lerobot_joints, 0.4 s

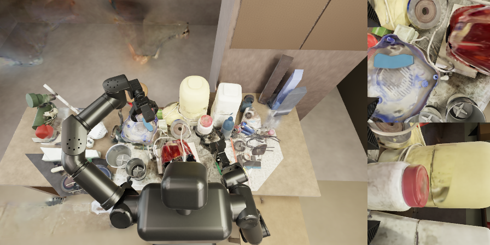R joints 19 -19 7 -135 -16 28 0, 466 -154 111, 94 30 -17, 31 -95 0, 94. L joints 42 139 52 -89 28 -27 -84, 460 200 301, 0 1 -100, -45 89 0, 94. Camera -88 2 1229, 49 0 -87, -1 -100 0
{"right_j1.pos": 19.1, "right_j2.pos": -19.2, "right_j3.pos": 7.0, "right_j4.pos": -135.3, "right_j5.pos": -15.6, "right_j6.pos": 28.4, "right_j7.pos": -0.4, "right_grip.pos": 100, "left_j1.pos": 41.9, "left_j2.pos": 139.4, "left_j3.pos": 51.6, "left_j4.pos": -88.6, "left_j5.pos": 28.2, "left_j6.pos": -27.4, "left_j7.pos": -84.1, "left_grip.pos": 100}

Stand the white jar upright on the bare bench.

{"right_j1.pos": 13.4, "right_j2.pos": -20.4, "right_j3.pos": 9.1, "right_j4.pos": -131.1, "right_j5.pos": -17.6, "right_j6.pos": 28.8, "right_j7.pos": -2.2, "right_grip.pos": 100, "left_j1.pos": 41.9, "left_j2.pos": 139.4, "left_j3.pos": 51.6, "left_j4.pos": -88.6, "left_j5.pos": 28.2, "left_j6.pos": -27.4, "left_j7.pos": -84.1, "left_grip.pos": 100}
